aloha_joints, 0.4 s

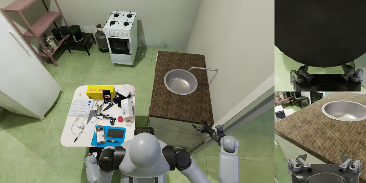R joints -132 50 110 122 51 -36 -55, 293 -451 229, 74 31 -60, 37 -93 -1, 90. L joints 96 -76 -58 -81 29 38 46, 51 471 -326, 0 0 -100, -15 -99 0, 90. Camera -145 16 1328, 57 2 -82, -1 -100 -3
[1.670, -1.326, -1.015, -1.412, 0.512, 0.659, 0.805, 1.00, -2.299, 0.870, 1.912, 2.123, 0.884, -0.631, -0.966, 1.00]

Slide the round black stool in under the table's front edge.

[1.638, -1.341, -1.020, -1.416, 0.492, 0.628, 0.791, 1.00, -2.299, 0.870, 1.912, 2.123, 0.884, -0.631, -0.966, 1.00]
